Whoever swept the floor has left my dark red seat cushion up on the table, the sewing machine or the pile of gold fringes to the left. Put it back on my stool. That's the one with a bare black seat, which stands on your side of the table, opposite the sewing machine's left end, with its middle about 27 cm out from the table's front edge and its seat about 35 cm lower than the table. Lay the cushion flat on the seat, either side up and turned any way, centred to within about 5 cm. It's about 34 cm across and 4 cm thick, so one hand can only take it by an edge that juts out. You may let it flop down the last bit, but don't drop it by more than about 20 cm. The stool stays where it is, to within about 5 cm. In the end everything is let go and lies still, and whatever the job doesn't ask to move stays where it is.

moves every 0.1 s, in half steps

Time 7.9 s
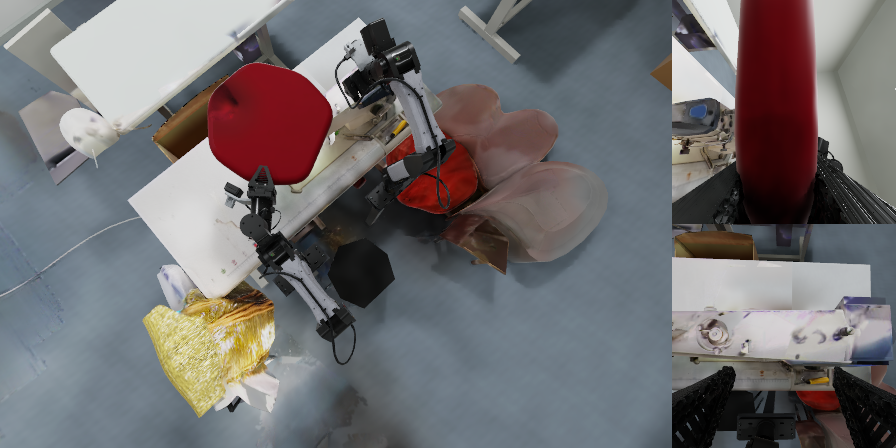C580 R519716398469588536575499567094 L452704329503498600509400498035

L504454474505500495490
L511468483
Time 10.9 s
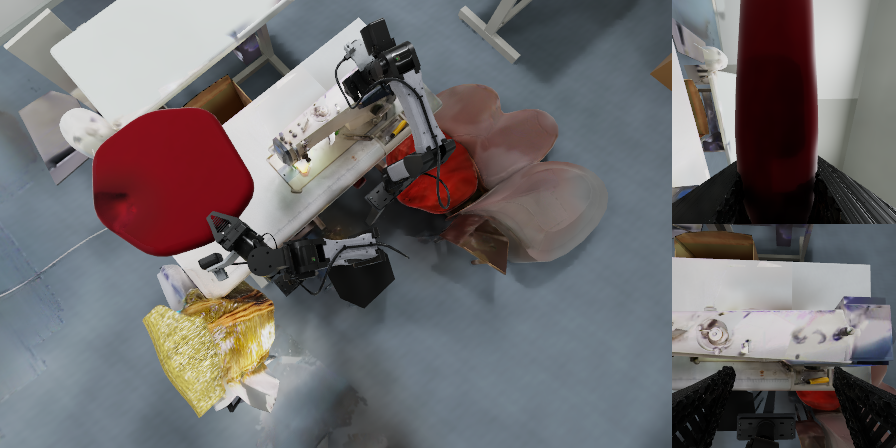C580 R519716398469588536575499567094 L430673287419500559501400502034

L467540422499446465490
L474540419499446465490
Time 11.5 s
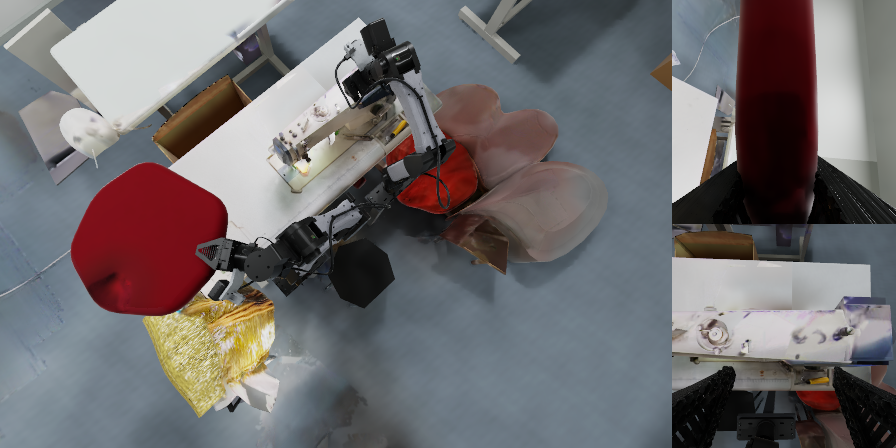C580 R519716398469588536575499567094 L425674266402513513487401502034

L502546405505444466490
L508546406507446469490
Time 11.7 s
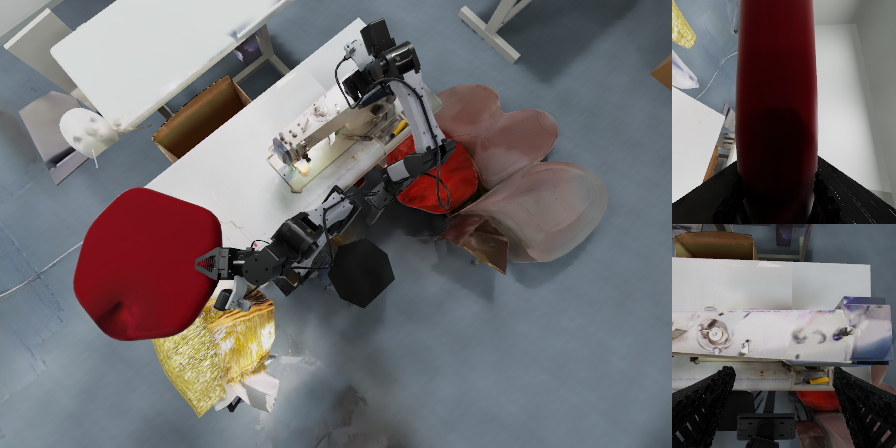C580 R519716398469588536575499567094 L425674258402518496482402500034

L518548406509446467490
L525548403509446467490
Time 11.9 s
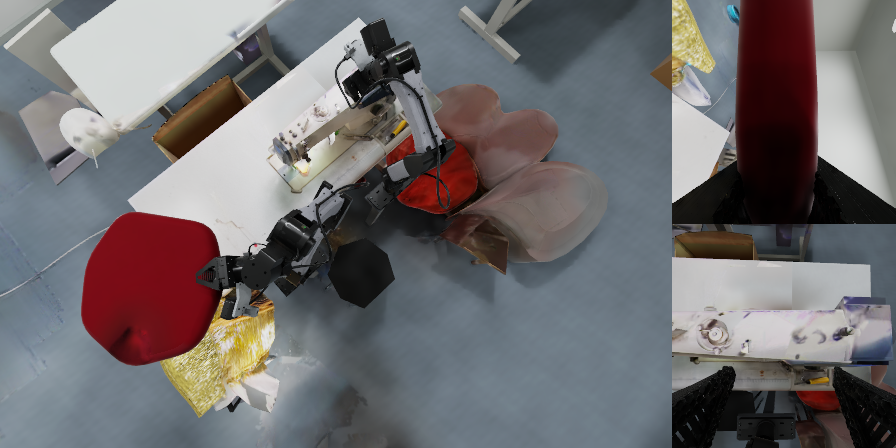C580 R519716398469588536575499567094 L426675252404521484479402498034

L535550402511446467490
L540552407513450468490
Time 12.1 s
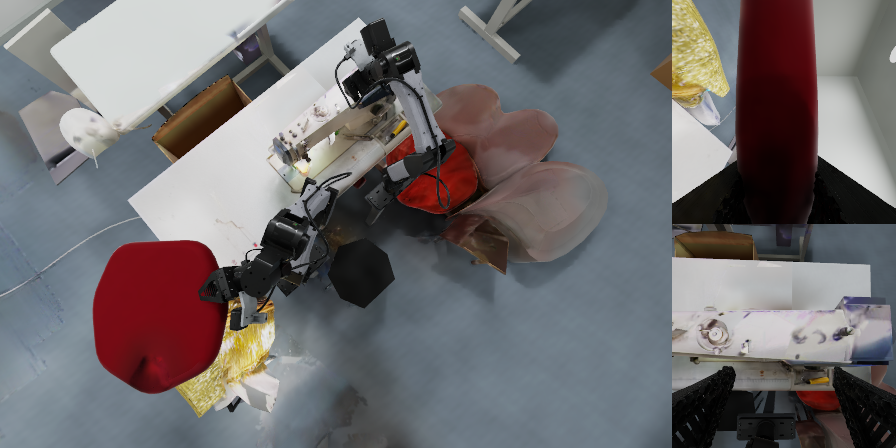C580 R519716398469588536575499567094 L430676240412528462473404492034

L549554412515452468490
L555554417517454468490
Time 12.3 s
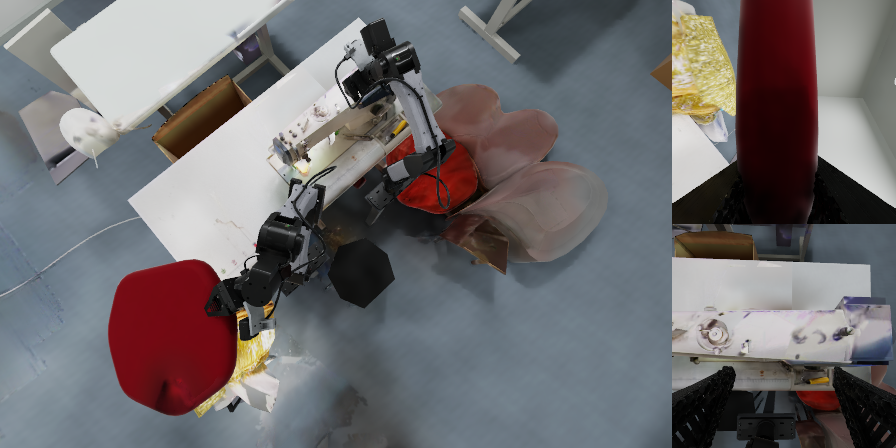C580 R519716398469588536575499567094 L434678232421534449469406487034

L563558418519454468490
L571560418521454469490
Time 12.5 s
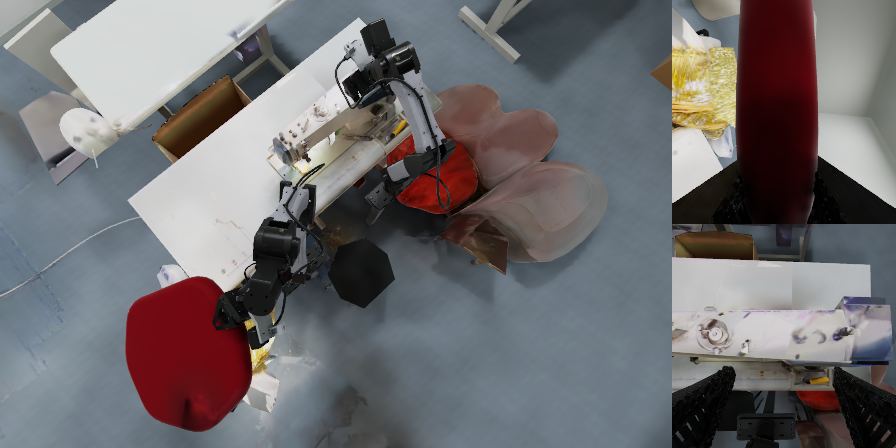C580 R519716398469588536575499567094 L439680225431540439465408480034

L580566421525456467490
L586570424527458468490
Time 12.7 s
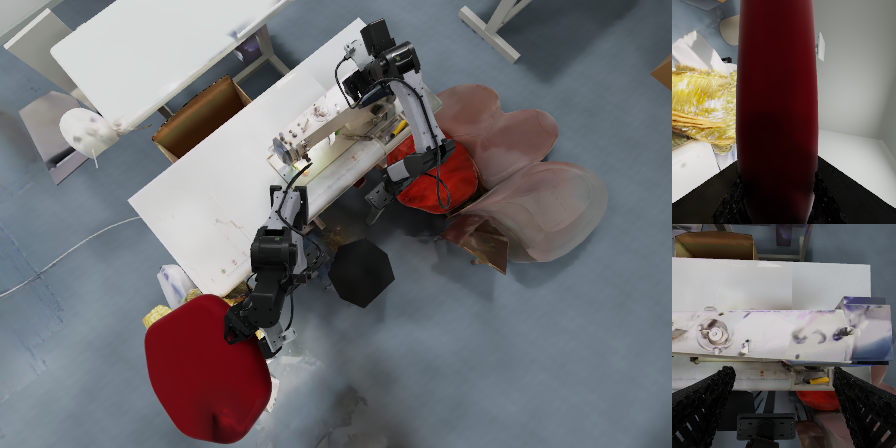C580 R519716398469588536575499567094 L446683217444546431462412471034

L589578432531462466490
L588582440535466467490
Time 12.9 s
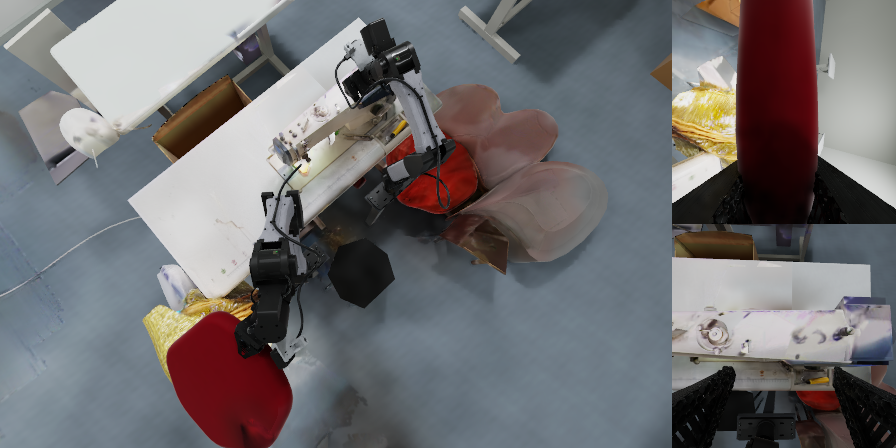C580 R519716398469588536575499567094 L452686211454552428461415464034

L591590449539470467490
L594596453543470468490
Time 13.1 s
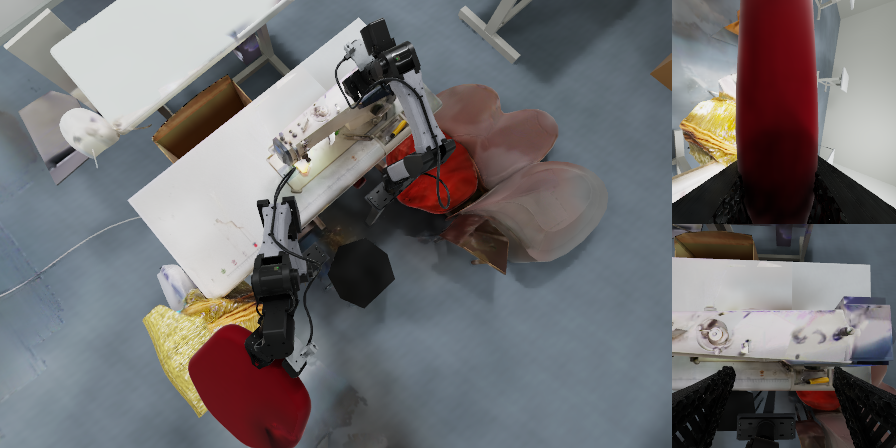C580 R519716398469588536575499567094 L461693203469562428458423452034

L597606462547474469490
L594616467553476469490
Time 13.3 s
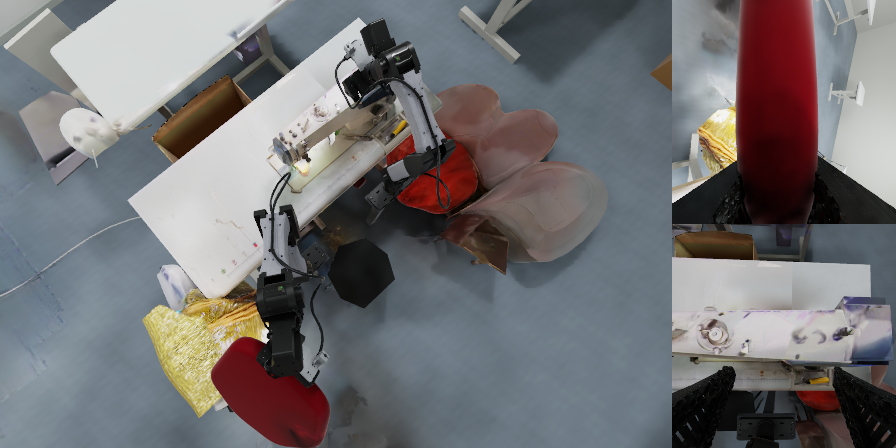C580 R519716398469588536575499567094 L470698198480570431458431442034

L590630479559478470490
L587642485567480472490
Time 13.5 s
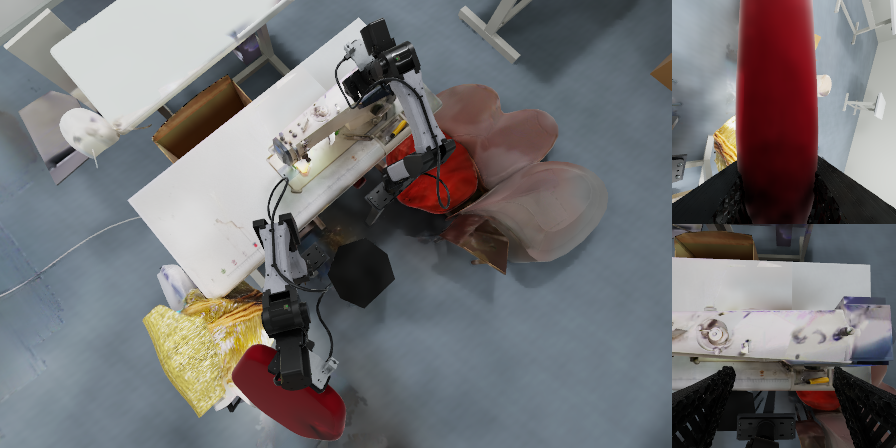C580 R519716398469588536575499567094 L477706194490578438457441432034

L584650492573482474490
L583650500575484475490
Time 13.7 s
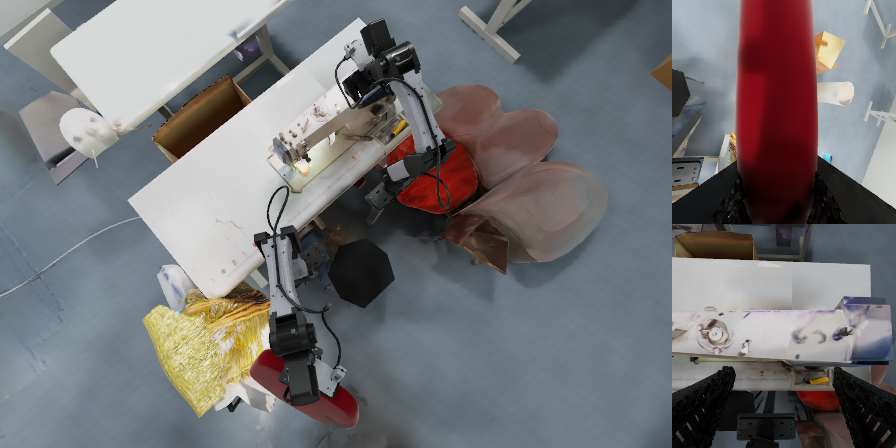C580 R519716398469588536575499567094 L483715190498586450458454422034

L577652513577486475490
L573648523578488475490
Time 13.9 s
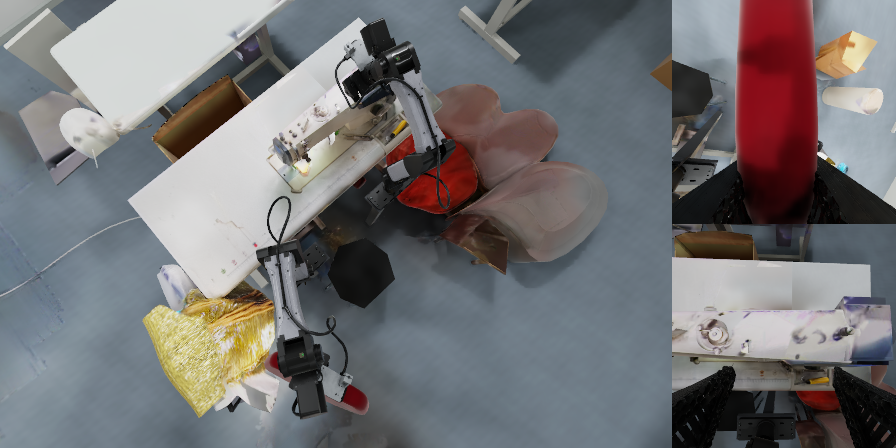C580 R519716398469588536575499567094 L489725188505593463460468414034

L570646531578490475490
L567642536580490478490
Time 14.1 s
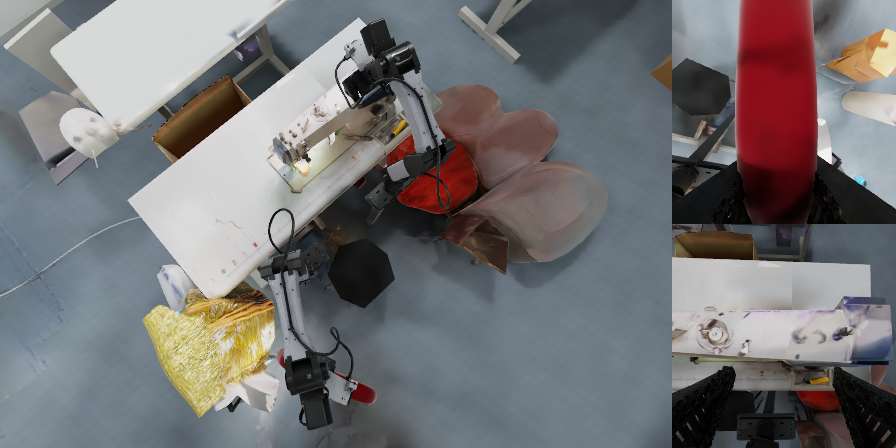C580 R519716398469588536575499567094 L494735186511597477461483410034

L564642548584490478490
L560640559586490478490
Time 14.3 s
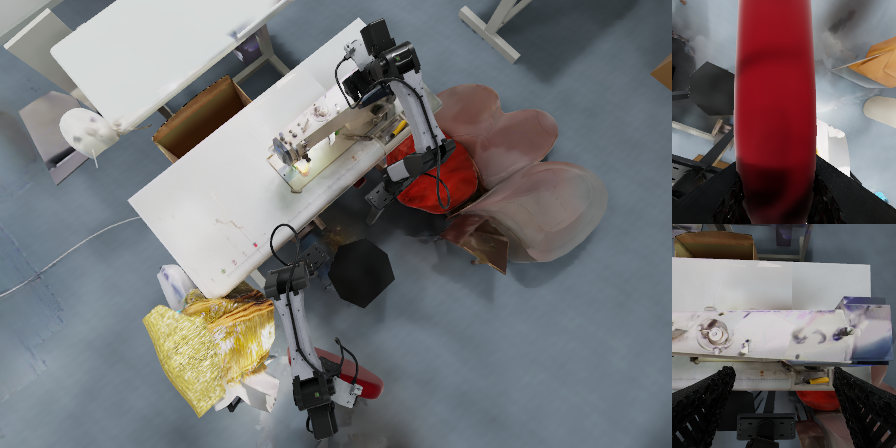C580 R519716398469588536575499567094 L499745184516598490463497407034

L558640573590490477490
L554638587592490477490
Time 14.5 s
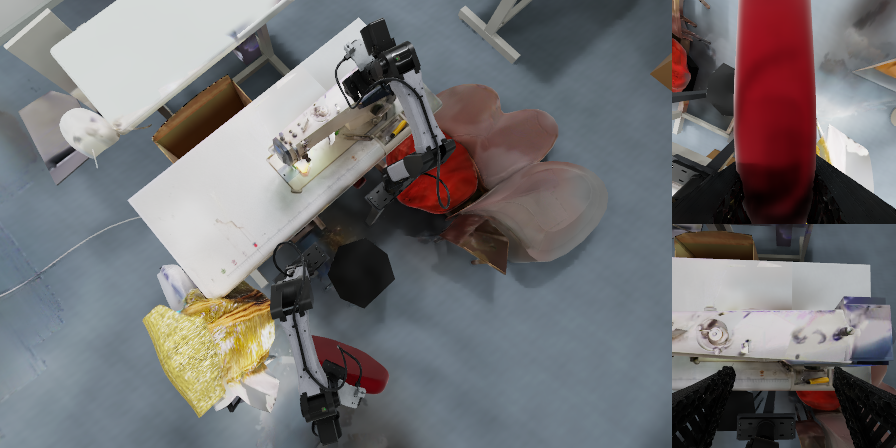C580 R519716398469588536575499567094 L503756183521598504465511407034

L552634599596490478490
L549630608598492478490
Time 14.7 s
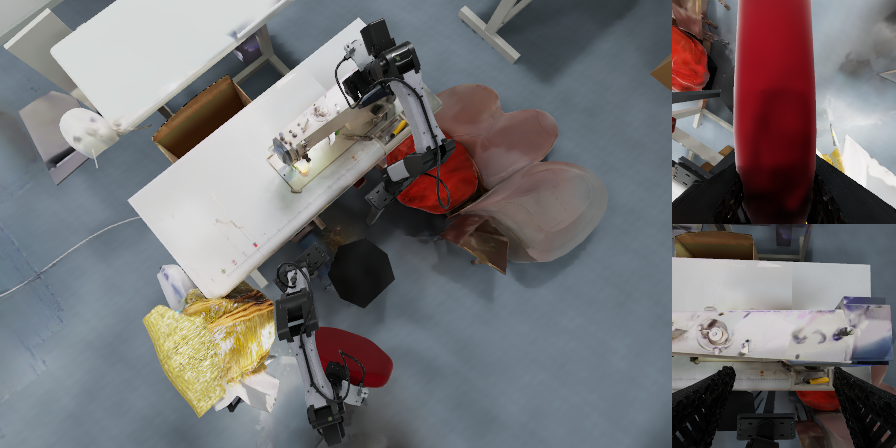C580 R519716398469588536575499567094 L507768183524595518469525408034

L547626622602492479490
L543620634604494477490
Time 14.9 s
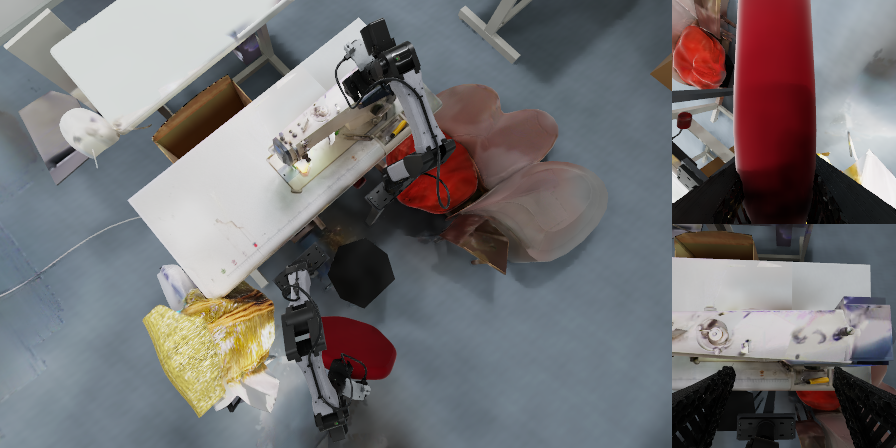C580 R519716398469588536575499567094 L511780185527591532473539412034

L539616645608496478490
L534610655610500478490
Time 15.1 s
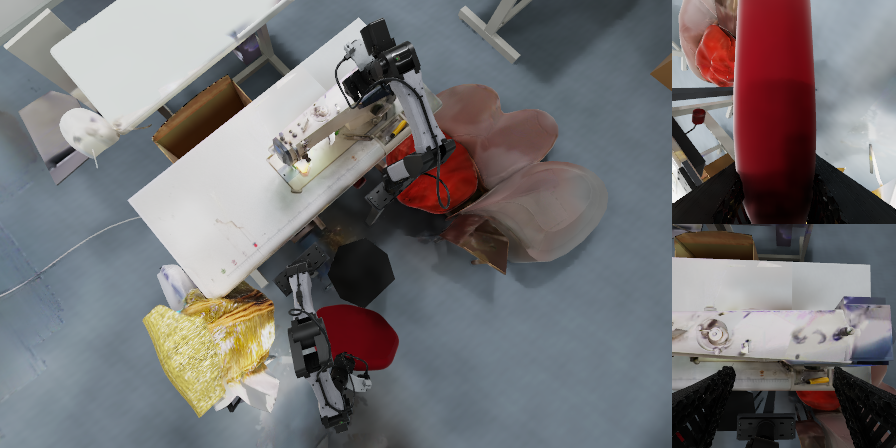C580 R519716398469588536575499567094 L514794189530583546479553418034

L530606666612502480490
L527596670612504482490
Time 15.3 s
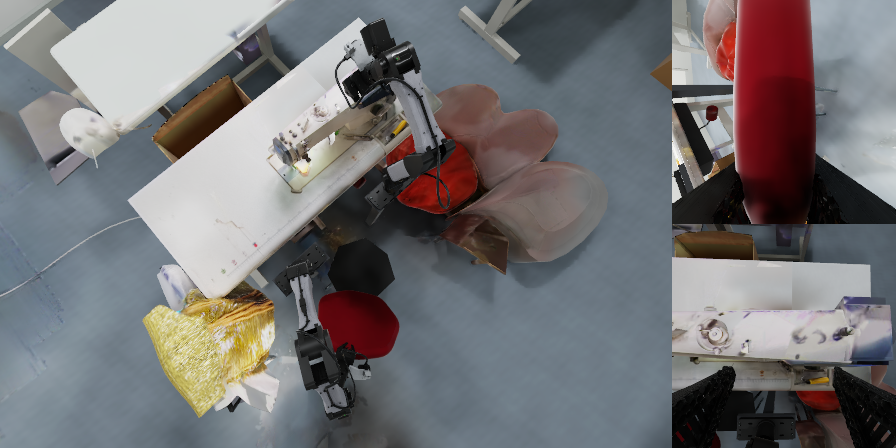C580 R519716398469588536575499567094 L516809195532574560483566427034

L523586671607506486490
L518574664603510487490
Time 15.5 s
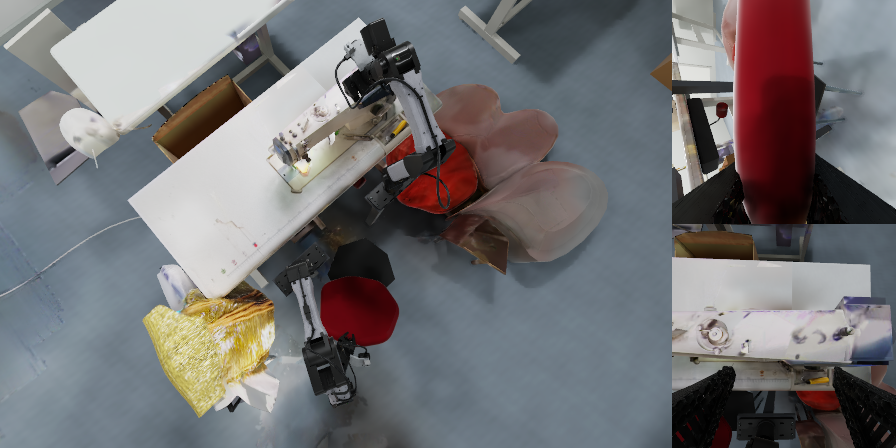C580 R519716398469588536575499567094 L518823203533563570488576436034

L510566661596512492490
L503560658594514496490
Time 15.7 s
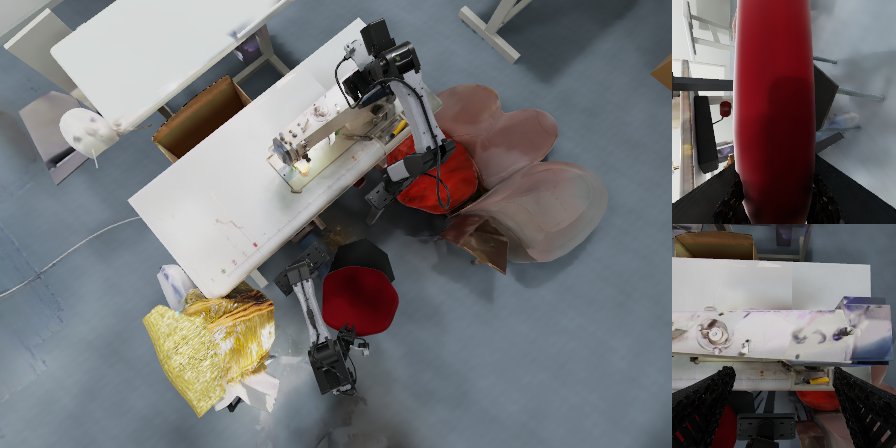C580 R519716398469588536575499567094 L519835211535554576492583445034

L492552652587514503490
L483552645576510505490
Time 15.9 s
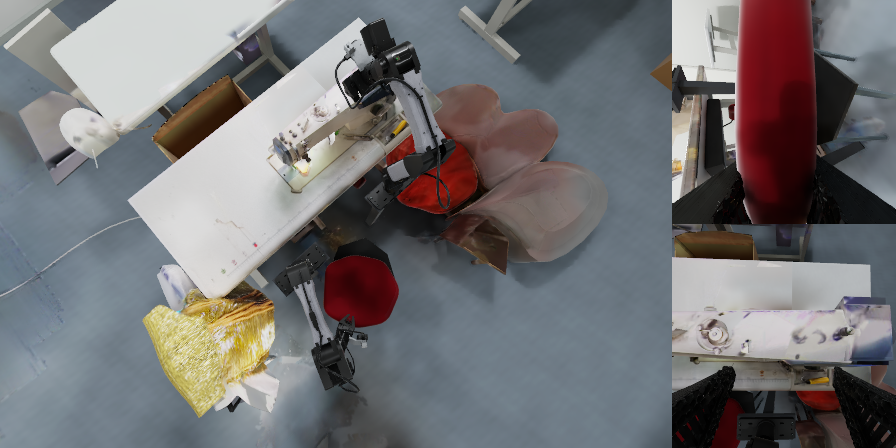C580 R519716398469588536575499567094 L520844219538543582492590456034

L477544626562504507490
L476540608549500507490
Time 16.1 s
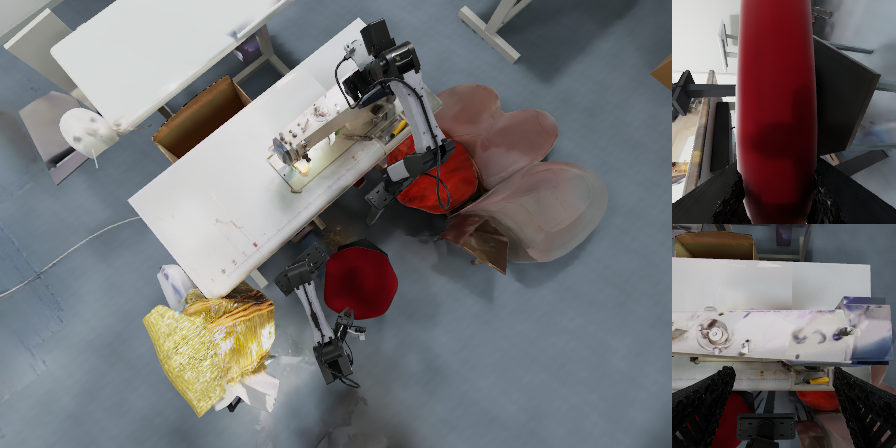C580 R519716398469588536575499567094 L520851225541536584491593465034

L481528586540498506490
L485524571531496507490
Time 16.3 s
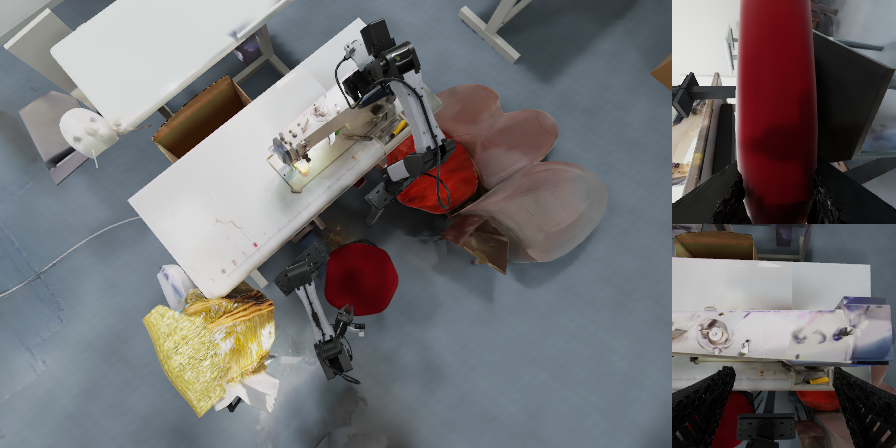C580 R519716398469588536575499567094 L520854228542532585491595469034

L483510560527494506490
L480498556525494508490
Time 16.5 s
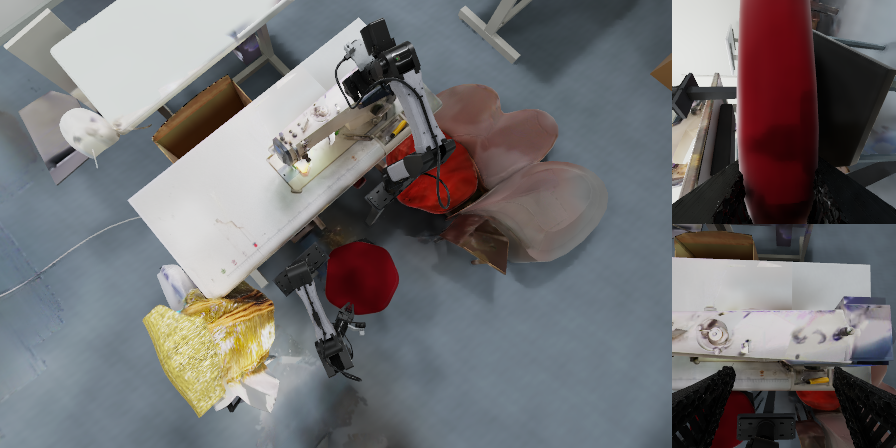C580 R519716398469588536575499567094 L521856228542531585491595470034

L476490553523494507490
L474486553523494507490
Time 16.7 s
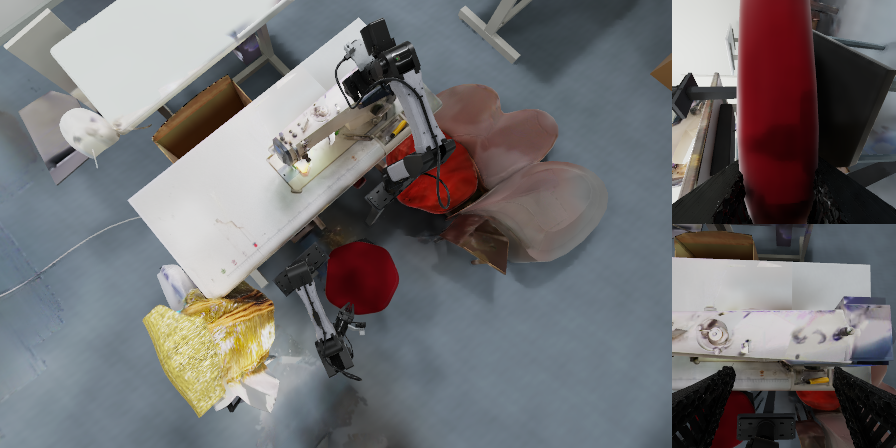C580 R519716398469588536575499567094 L521857228542531585491595470034

L474486553523494507490
L474486553523494507490
L476486551523494507490
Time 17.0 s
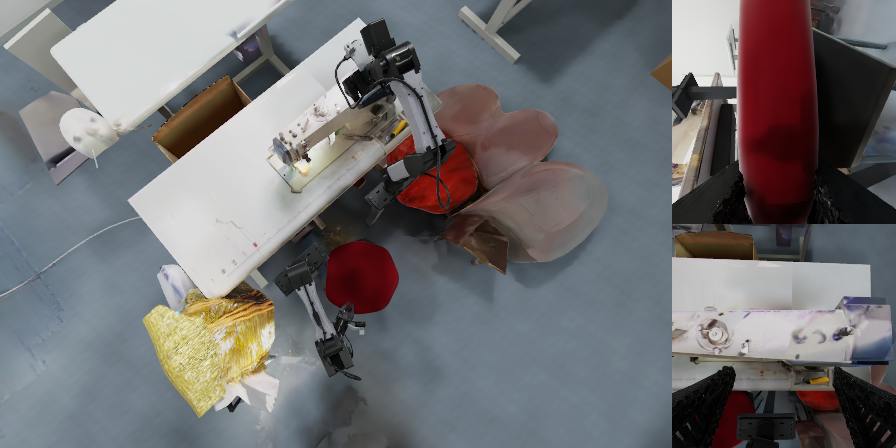C580 R519716398469588536575499567094 L521857230542530586491595471034

L477484545521494507490
L481480534519494507490
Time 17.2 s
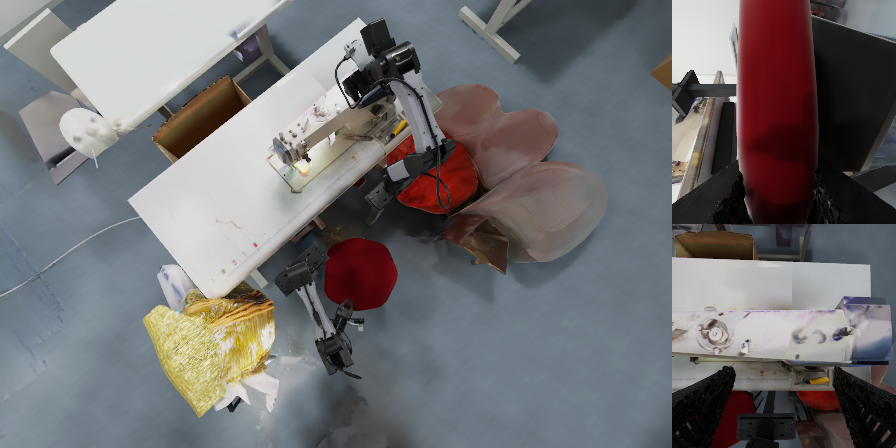C580 R519716398469588536575499567094 L520858233541528587492596473034

L487476518515496508490
L493474509513498508490
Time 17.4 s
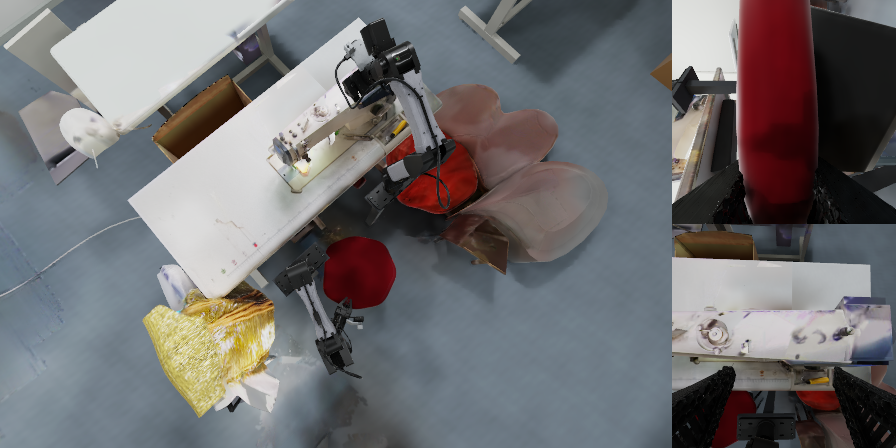C580 R519716398469588536575499567094 L519858234540528588492596473034

L495472505513500508490
L498474502513500508490
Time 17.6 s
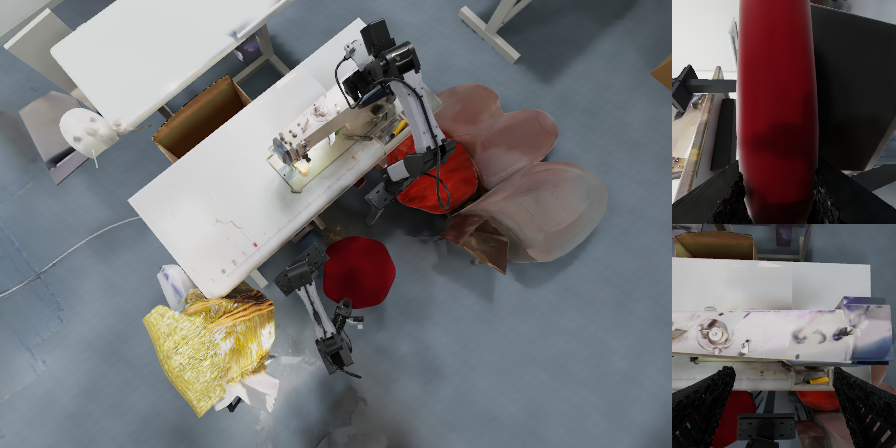C580 R519716398469588536575499567094 L518859234539528588492596473034

L500474500513502506490
L500474502513502506490
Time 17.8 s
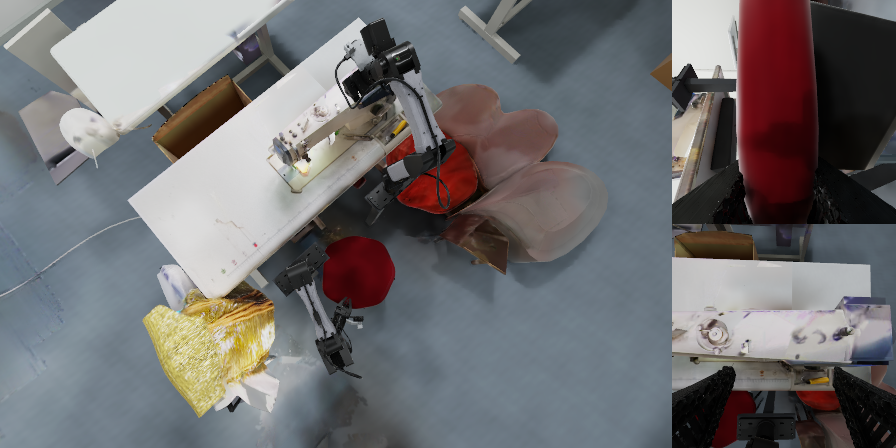C580 R519716398469588536575499567094 L518858234538528588492596473034

L499474504513502506490
L502474502513504506490
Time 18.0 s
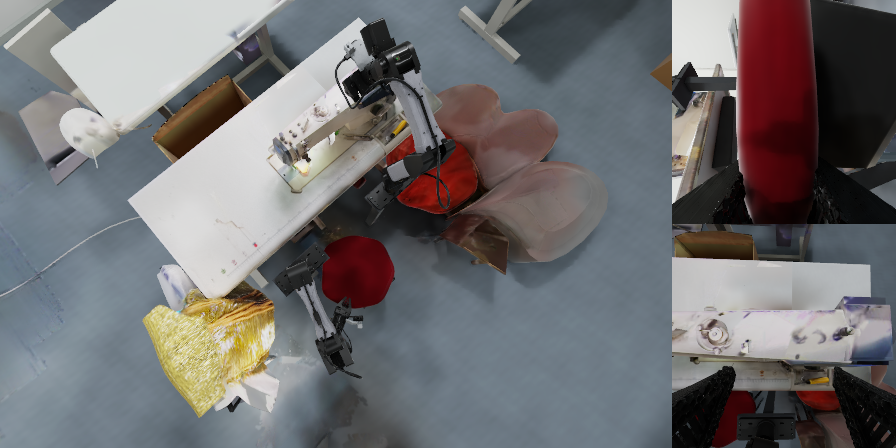C580 R519716398469588536575499567094 L518858235537528589492596474034

L504476501511504506490
L506478499512506504490
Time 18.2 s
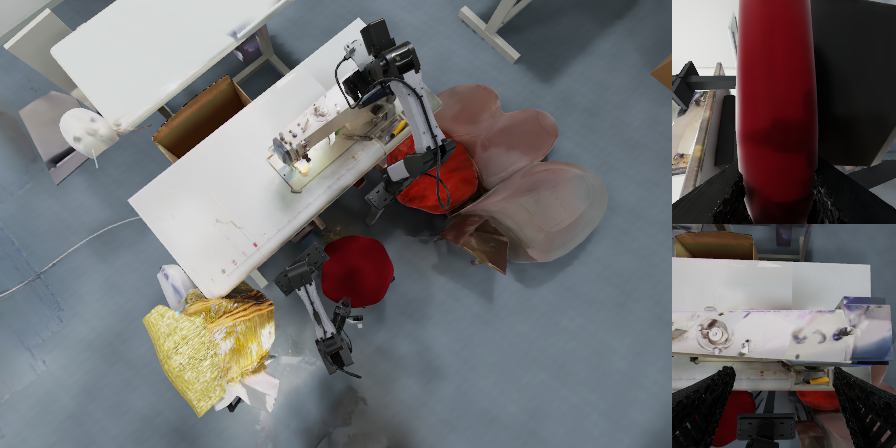C580 R519716398469588536575499567094 L517858235536527589491596475034

L506482499510506503490
L507484497508506503490
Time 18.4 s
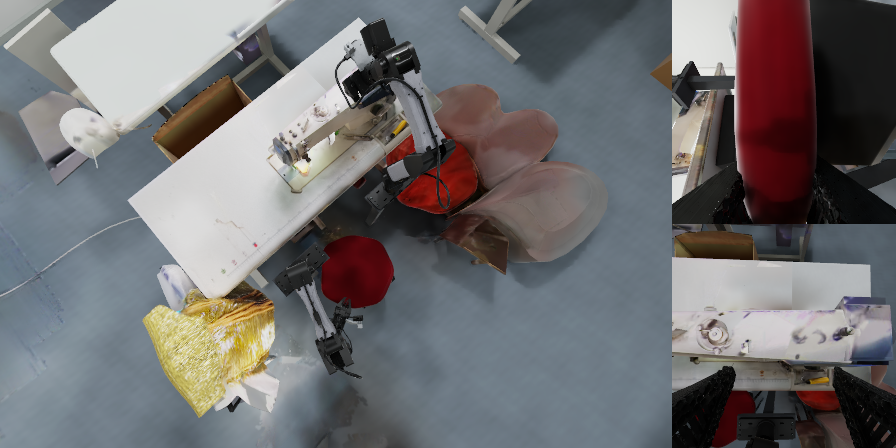C580 R519716398469588536575499567094 L517857235536526590491596475034

L506486501508506503490
L506486501508506503490
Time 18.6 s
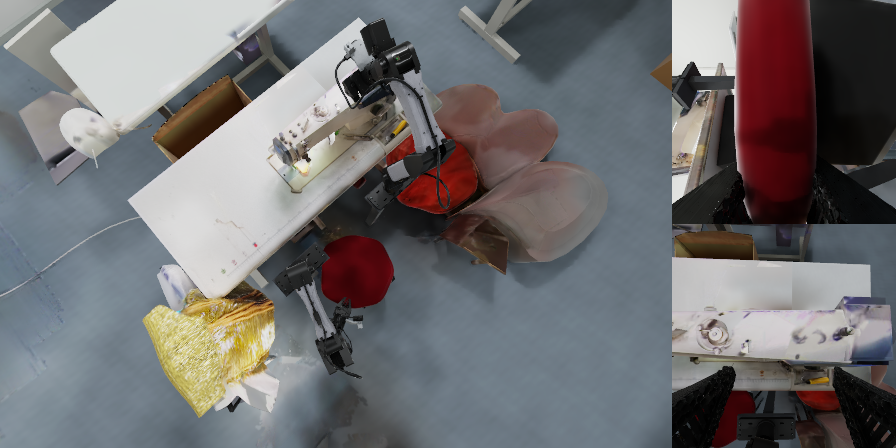C580 R519716398469588536575499567094 L517857235536526590491597476034

L506488501506506501490
L506488501506506501490
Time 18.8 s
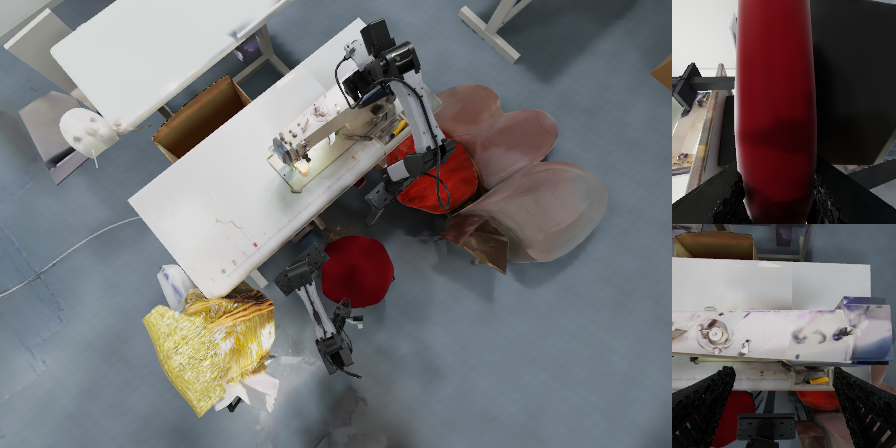C580 R519716398469588536575499567094 L517857235536526589490597476034

L506488501506506501490
L504490499
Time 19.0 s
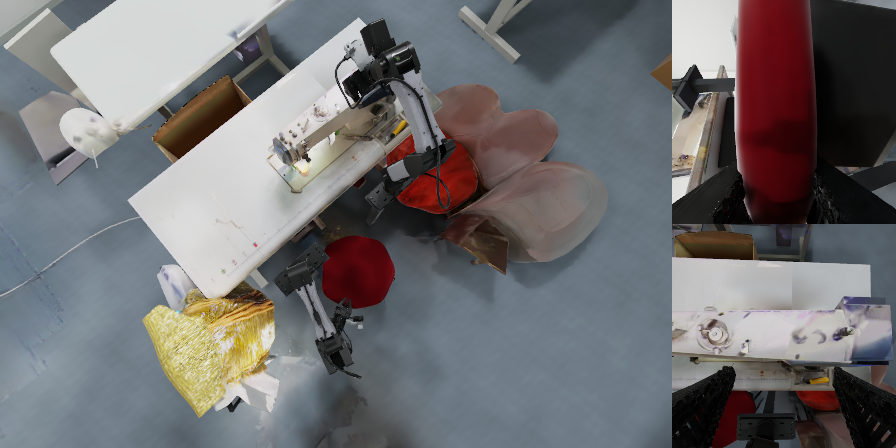C580 R519716398469588536575499567094 L518857235538526589490597476034

L502490498
L500492500
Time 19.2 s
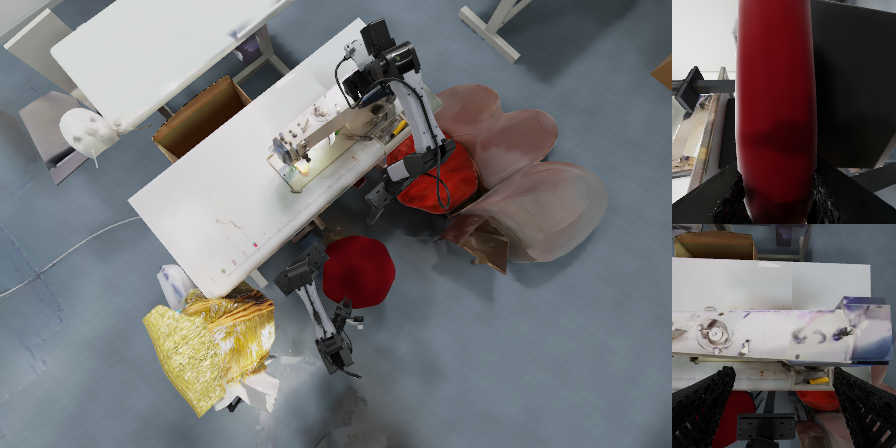C580 R519716398469588536575499567094 L518857235538525589490597477034

L500492502
L500492502
L498492502
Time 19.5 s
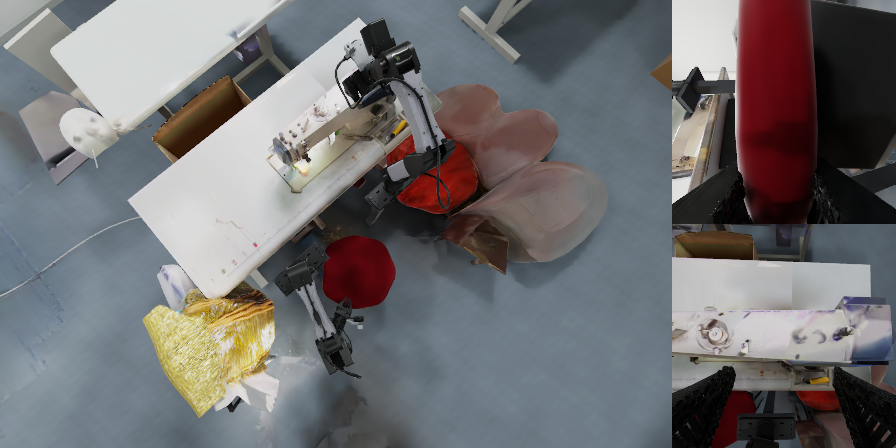C580 R519716398469588536575499567094 L518856235538525589490597477034

L498494502504498503540
L498494502502498502540
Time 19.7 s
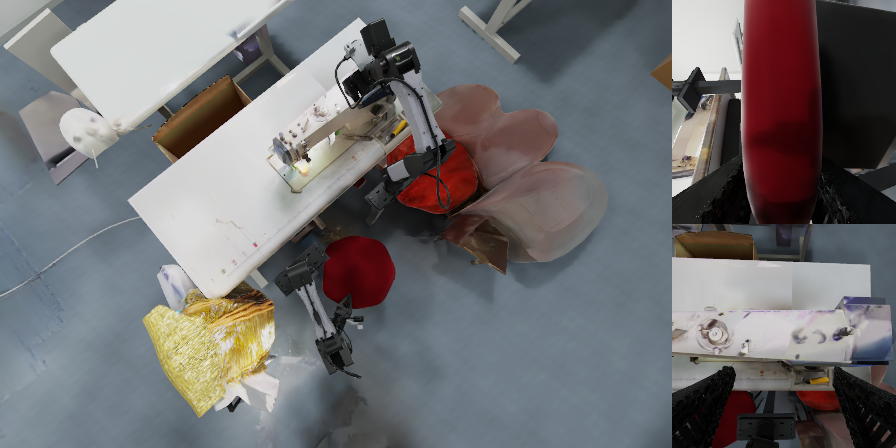C580 R519716398469588536575499567094 L518856235538524589489597479057

L497494504502498502540
L498504500498498500522
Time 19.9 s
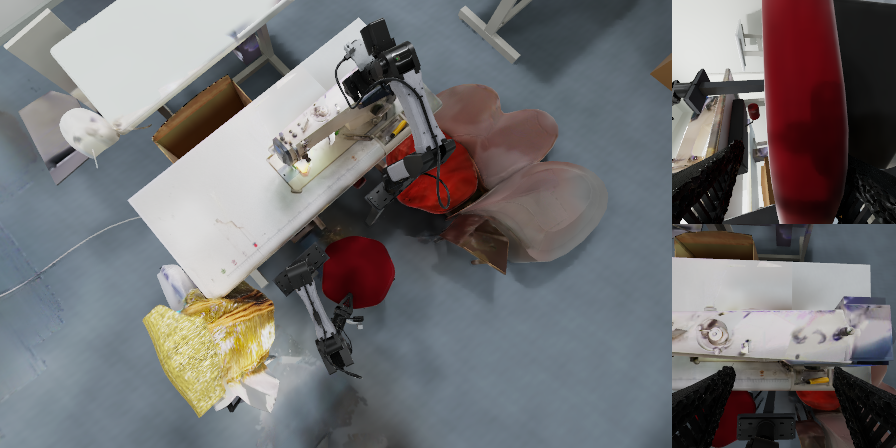C580 R519716398469588536575499567094 L518855235539522590488597481082

L499506496494498497517
L499508496494498497507
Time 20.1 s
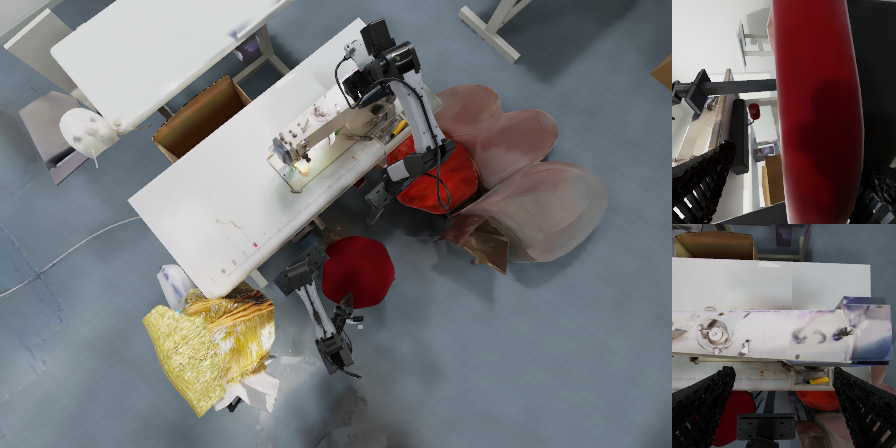C580 R519716398469588536575499567094 L518855235538522590488597481093

L498508498
L501508494494498497500
L499508496494498497500
L500514502488498502500
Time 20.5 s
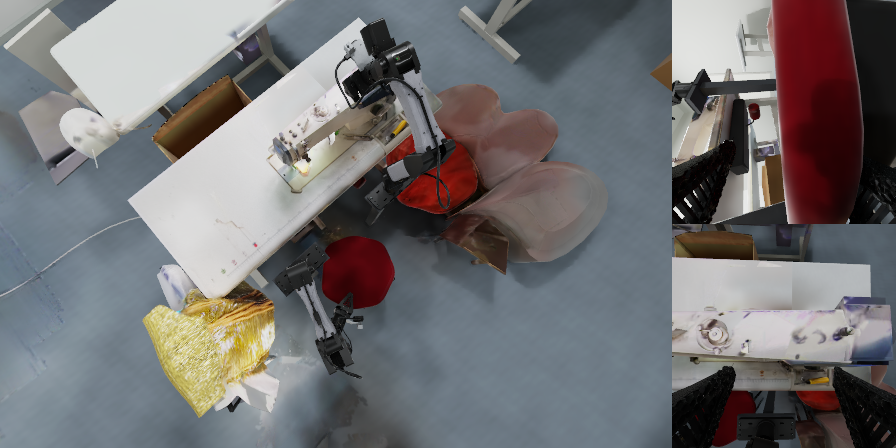C580 R519716398469588536575499567094 L518855235539522590488597481093

L501520506479498505500
L505534507464498513500
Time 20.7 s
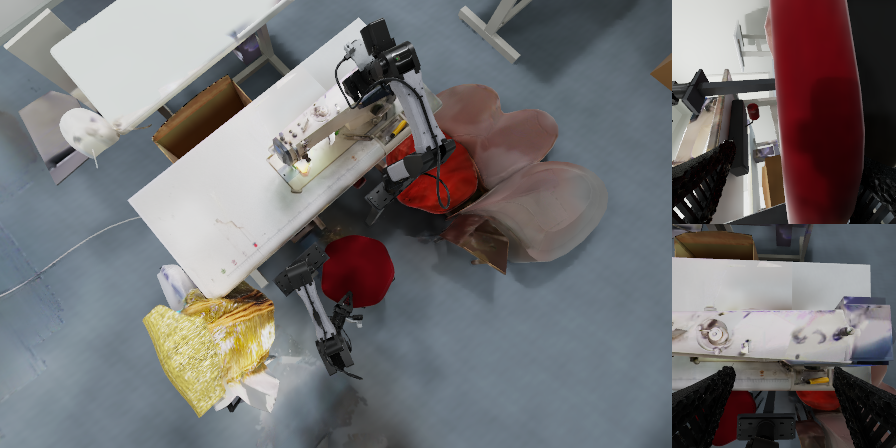C580 R519716398469588536575499567094 L517854237538525589486597479093

L512548502449496515500
L517560492443496514500
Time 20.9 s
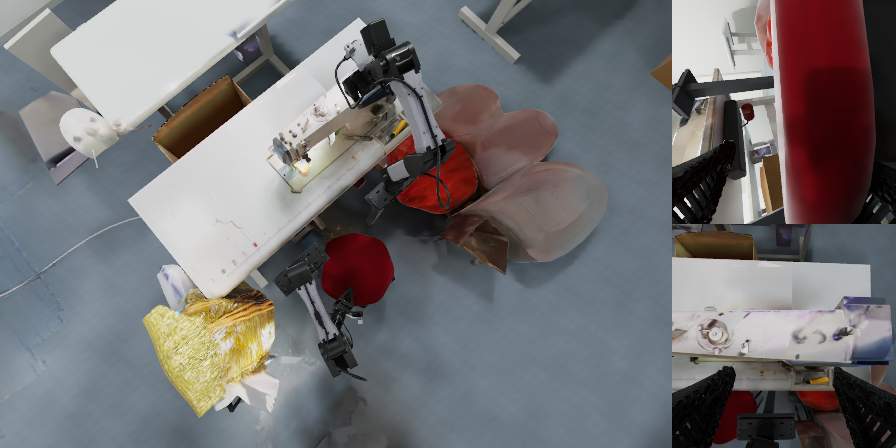C580 R519716398469588536575499567094 L517854240535533587481594472093

L519568483442498512500
L517568468448500508500
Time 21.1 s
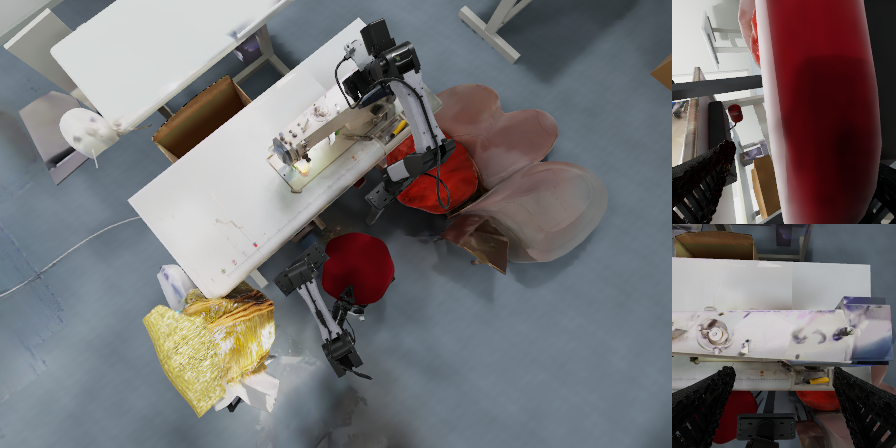C580 R519716398469588536575499567094 L517857242533543584478590463093

L514560462455500505500
L506548444465500501500
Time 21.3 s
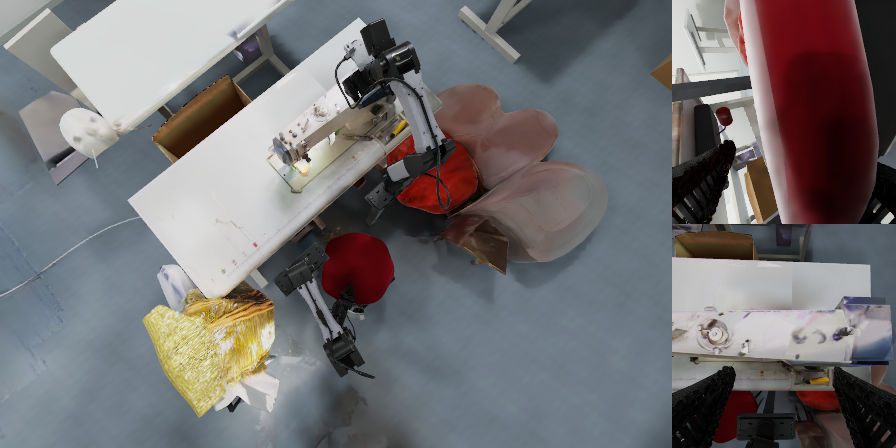C580 R519716398469588536575499567094 L517860241531550581475587457093

L500536431474500498500
L489526407478500497500
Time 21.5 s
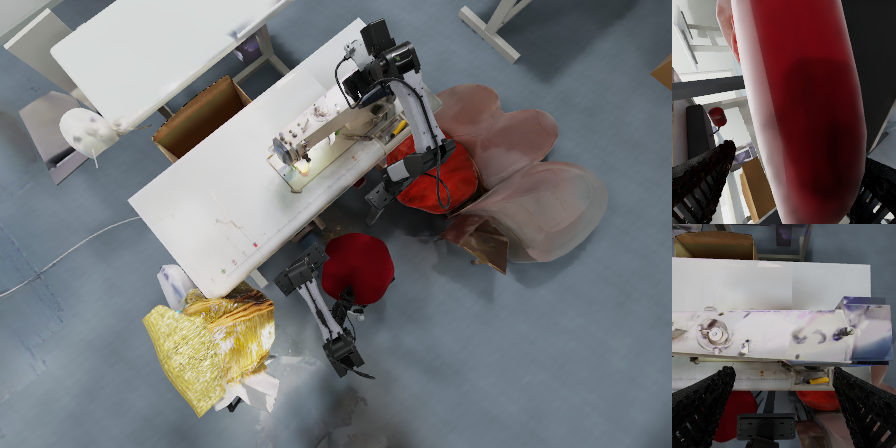C580 R519716398469588536575499567094 L517862238531553579475585453093

L478518390482500495500
L463488393490498499500
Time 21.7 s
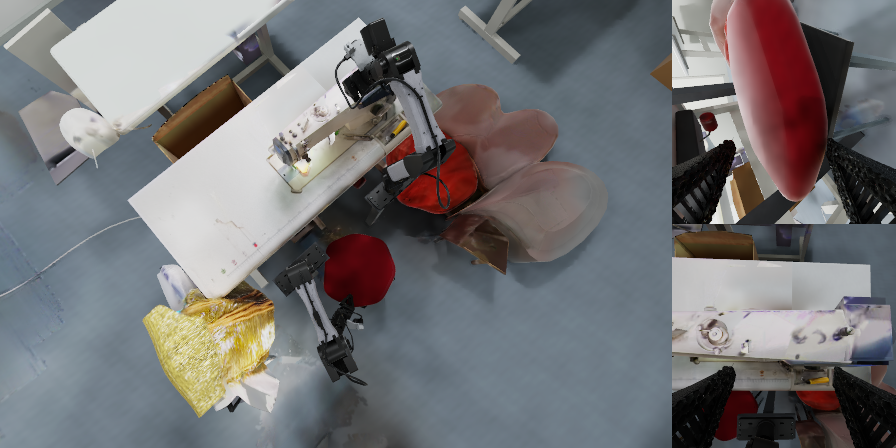C580 R519716398469588536575499567094 L517863229533557575475582449093

L452462416
L458432457504492503500
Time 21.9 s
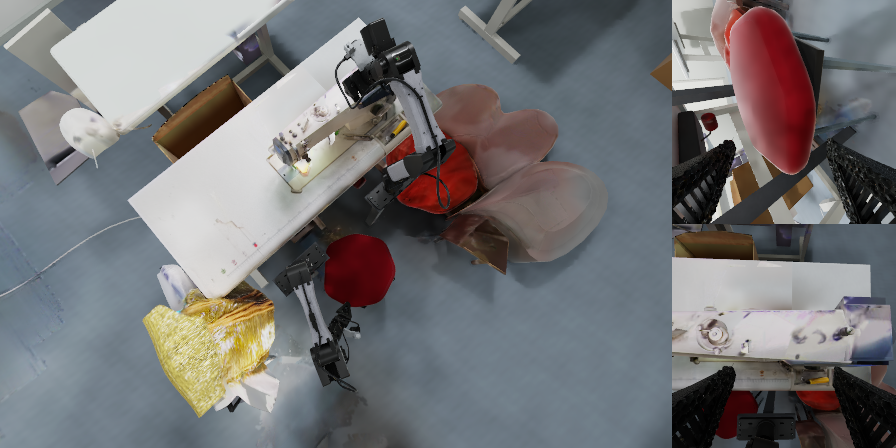C580 R519716398469588536575499567094 L514861221535558574474582449093

L472408474502490500500
L487412478498490498500
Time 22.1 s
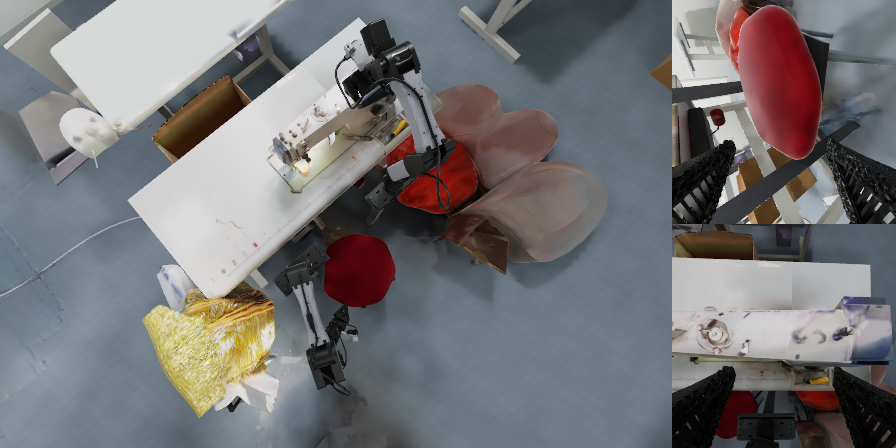C580 R519716398469588536575499567094 L511853219534556576473583451093

L495428477494492497500
L496466487494494499500
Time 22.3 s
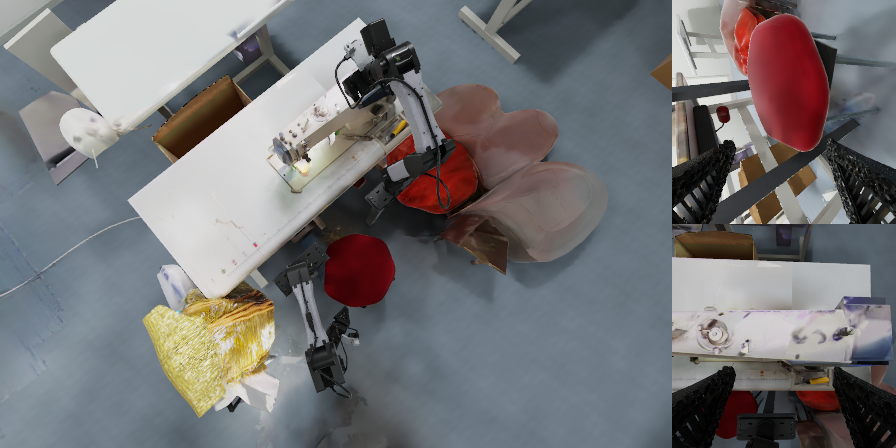C580 R519716398469588536575499567094 L511848217534556576474583450093

L494490497496494499500
L494502497496494499500
